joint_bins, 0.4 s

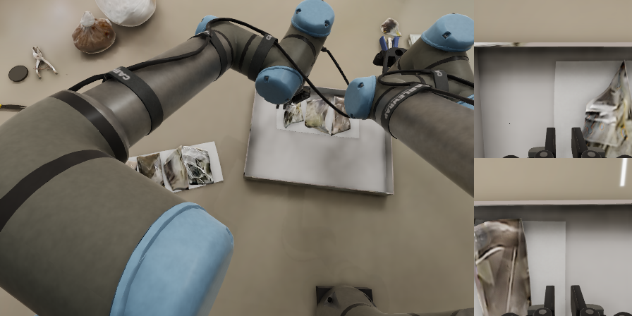R joints -86 -112 -110 -49 91 10, 552 -396 43, 0 0 -100, -10 -100 0, 17. L joints -118 -132 -75 -65 90 -22, 578 -149 42, -1 1 -100, -10 -100 0, 17. Camera 216 -28 695, 28 2 -96, 3 -100 -1

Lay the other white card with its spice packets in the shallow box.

128 136 132 116 128 128 48 128 133 132 119 128 128 49
